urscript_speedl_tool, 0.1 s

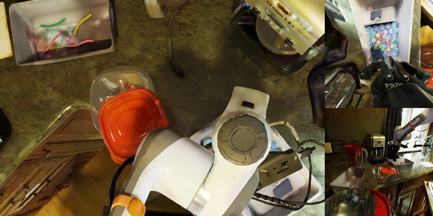R 23 893 -15, 0 100 -1, -88 0 -47, 25. Camera 999, -15 99 5, 99 16 0

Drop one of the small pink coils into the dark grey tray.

speedl(in_tool([0.003, 0.002, 0.000, 0.00, 0.00, 0.00]), a=5)
rq_move(180)
